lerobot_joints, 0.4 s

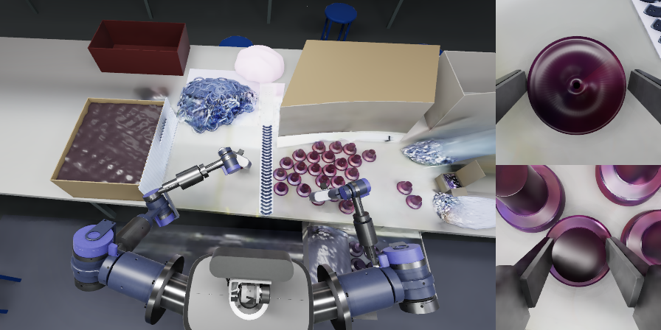R joints 109 -69 -91 -108 23 103 10, 465 -329 47, 36 8 -93, 24 -97 1, 42. L joints 37 87 -37 -65 -28 78 -37, 632 77 50, 38 -17 -91, -42 -91 -1, 89. Camera -103 4 1314, 50 2 -87, 6 -100 1
{"right_j1.pos": 109.2, "right_j2.pos": -68.7, "right_j3.pos": -90.8, "right_j4.pos": -107.6, "right_j5.pos": 22.7, "right_j6.pos": 103.0, "right_j7.pos": 9.6, "right_grip.pos": 47, "left_j1.pos": 37.1, "left_j2.pos": 87.2, "left_j3.pos": -36.5, "left_j4.pos": -65.4, "left_j5.pos": -27.8, "left_j6.pos": 77.6, "left_j7.pos": -37.2, "left_grip.pos": 99}

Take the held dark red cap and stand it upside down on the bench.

{"right_j1.pos": 112.4, "right_j2.pos": -73.3, "right_j3.pos": -77.5, "right_j4.pos": -108.3, "right_j5.pos": 37.1, "right_j6.pos": 107.7, "right_j7.pos": 12.0, "right_grip.pos": 0, "left_j1.pos": 42.6, "left_j2.pos": 80.7, "left_j3.pos": -49.6, "left_j4.pos": -78.6, "left_j5.pos": -36.2, "left_j6.pos": 74.4, "left_j7.pos": -39.1, "left_grip.pos": 100}
